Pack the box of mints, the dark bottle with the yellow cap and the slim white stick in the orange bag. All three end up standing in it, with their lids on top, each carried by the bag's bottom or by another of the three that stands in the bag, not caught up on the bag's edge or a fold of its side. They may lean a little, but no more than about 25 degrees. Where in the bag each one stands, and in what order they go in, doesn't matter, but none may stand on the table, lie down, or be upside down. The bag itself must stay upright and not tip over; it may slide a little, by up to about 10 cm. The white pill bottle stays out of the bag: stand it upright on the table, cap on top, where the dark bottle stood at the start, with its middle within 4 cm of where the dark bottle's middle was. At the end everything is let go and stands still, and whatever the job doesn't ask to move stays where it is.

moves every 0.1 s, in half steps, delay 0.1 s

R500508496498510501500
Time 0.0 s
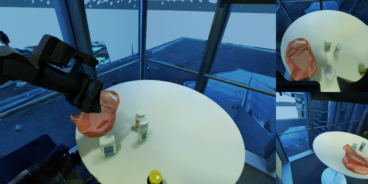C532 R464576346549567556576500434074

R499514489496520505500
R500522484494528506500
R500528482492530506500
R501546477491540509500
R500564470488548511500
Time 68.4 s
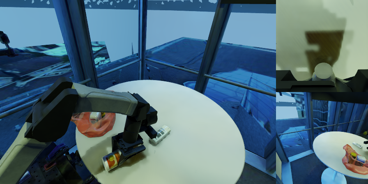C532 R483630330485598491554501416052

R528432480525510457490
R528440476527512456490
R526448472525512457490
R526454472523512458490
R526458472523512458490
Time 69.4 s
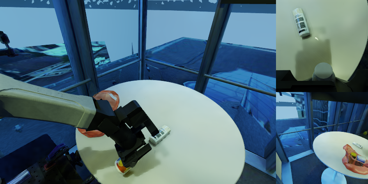C532 R499620323547585522542501409052

R525470471518512457490
R524472469518512457490
R526474468518514457490
R526484464516514458490
R528492463516516458490
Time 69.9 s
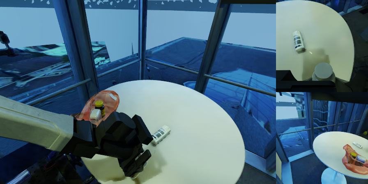C532 R507618319571565528536501407052

R527502461514516458490
R526512459512518459490
R524518460512516462490
R520528460508516468490
R519518467506514477490
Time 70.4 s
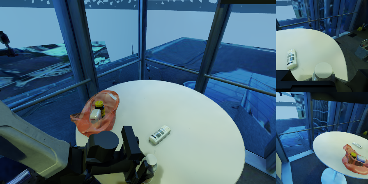C532 R515616314591530527529500404052

R521500475506512481490
R525490480505508488490
R527488479502506492490
R529486482503504494490
R529474491504500491490
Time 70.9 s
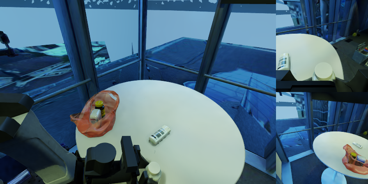C532 R519620309595522523523500403052

R522474495504500491490
R512482498504498491490
R506490499502498492490
R503498496
R497504495
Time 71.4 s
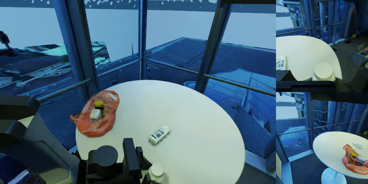C532 R521619309596518523523500403052

R494504494
R494502494
R497498495
R498496496
R498496496
R498496496
R498496496
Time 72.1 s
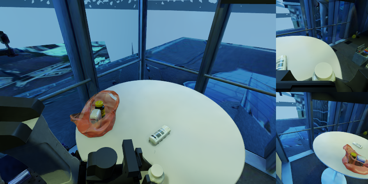C532 R521620309596518523523500403052

R499496498
R500496500
R500496500
R500494500
hold
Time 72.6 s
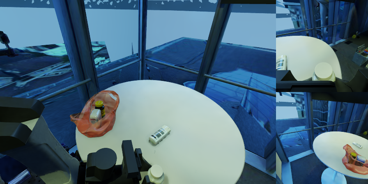C532 R521620308596518523524501403052

R500496500
R500504500
R500512500
R500520500
R499532498
R496536497499500507490
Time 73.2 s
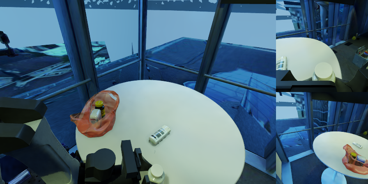C532 R521619308596515523524501403052

R497532499
R498528501
R498524501
R498518501
R498514501
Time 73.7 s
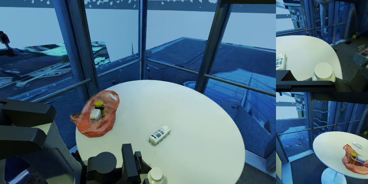C532 R521623308596517523524501403052

R498512501
R498512501
R498512501
R498510501
R500506500
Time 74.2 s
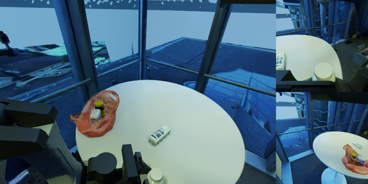C532 R521624308596517523524501403052

hold
hold
hold
hold
R500500500500502500523
R500500500500502500523
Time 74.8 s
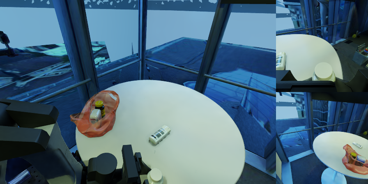C532 R521625308596518524524501403053

R500498500500502500522
hold
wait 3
R504470500501500493500
R506440499502500487500
R507416501502500487500
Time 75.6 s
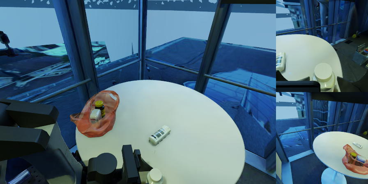C532 R521624308596518523524501403074

R506398503502500487500
R513376516502498487500
R521358527502494487500
R527364551502488495493
R525382573499482503493
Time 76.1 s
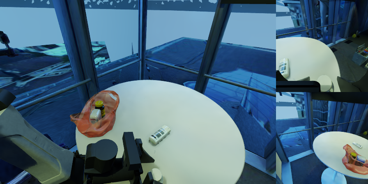C532 R522610309595520524524501403071

R516418564499482503500
R514456565497482506500
R515486571493480517500
R516490564493480513500
R519488574493478513500
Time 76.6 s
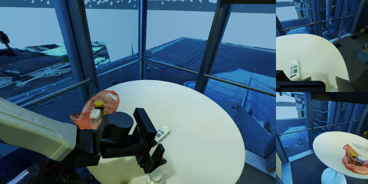C532 R525602323588534533535501406067

R516494580489474517500
R518490581490474515500
R519484587490472512500
R518488590488472516500
R518492581490474515500
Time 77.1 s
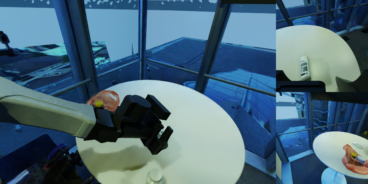C532 R527603337576552540546501411067

R517494586489472513500
R517498588488472516500
R518498581489474513500
R517506586488472511500
R515514587487472514500
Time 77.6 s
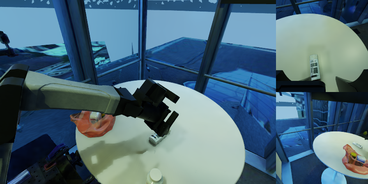C532 R529605352561566544558501419067

R516516582488472511500
R512530569489476508500
R509536554492480506500
R507530535495484503500
R500532521497488504500
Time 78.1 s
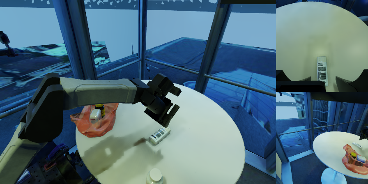C532 R531611363549575544567500426067

R494530510497490504500
R493530508497492504500
R492530506497492504500
R493536508497494504500
R493542508498494505500
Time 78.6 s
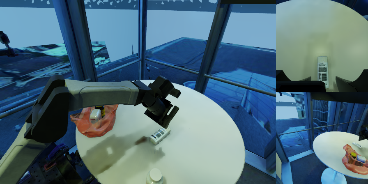C532 R531613363549575545568500427067

R492548506497494506500
R490552507497494506500
R490550507497494506500
R490546507497494506500
R489538506498494505500
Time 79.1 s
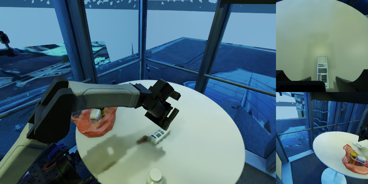C532 R531617364548576544568500427067

R489534506497494504500
R489530506497494504500
R489524506497494504500
R490522507497494504500
R490522507497494504500
R492522506497494504500
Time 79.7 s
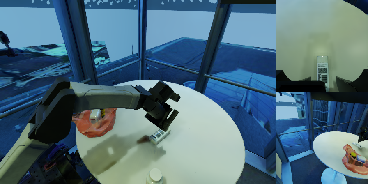C532 R531618364548576544568500427067

R493518504
R496510500
hold
hold
hold
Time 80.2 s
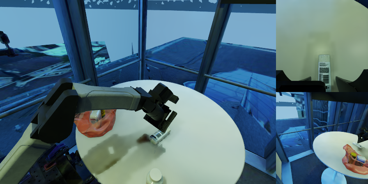C532 R530621364545577545570500429067

R509494504504502498500
R519488510504502495500
R532512517503504494500
R541528521505506493500
R538532520503506494500
R524528510501506497500
R517514507503506496500
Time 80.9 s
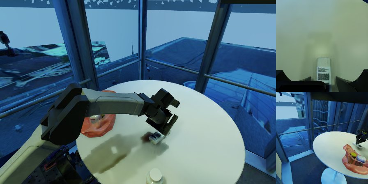C532 R533629367545577545570500429067

R514502506504506495500
R511500503503506496500
R504510498500506500500
R503518496499506503500
R500524496497506504500
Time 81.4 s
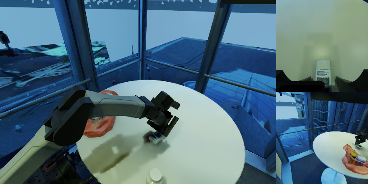C532 R535631368547575546570500429067

R500526496497506504500
R500522496499506503500
R503512496498506501500
R503506496500506500500
R503504496
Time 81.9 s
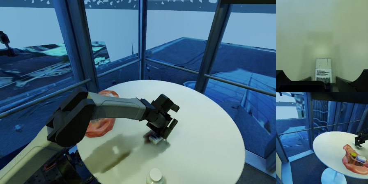C532 R534635367546577545570500429067

R501504497
hold
R504498498
R504498498
R504498498
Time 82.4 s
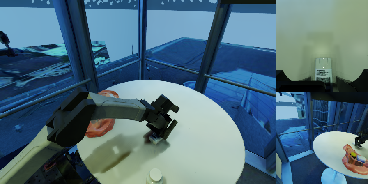C532 R534635367546577545569501428067

hold
hold
hold
hold
R500498500500500500460
